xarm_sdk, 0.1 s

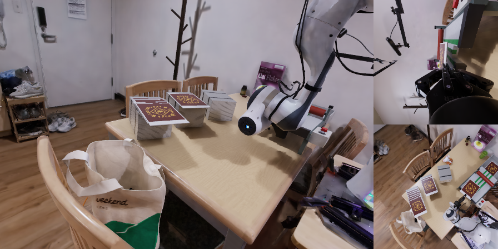R 410 -132 171, 5 -100 -3, -2 2 -100, 4. Camera 152 821 439, 58 -70 -42, -71 -68 15
arm.set_servo_cartesian([410.3, -131.9, 170.5, -91.5, -1.2, -177.0])
arm.set_gripper_position(37)

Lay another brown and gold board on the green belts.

arm.set_servo_cartesian([385.7, -168.2, 161.6, -89.7, -0.1, -181.9])
arm.set_gripper_position(0)
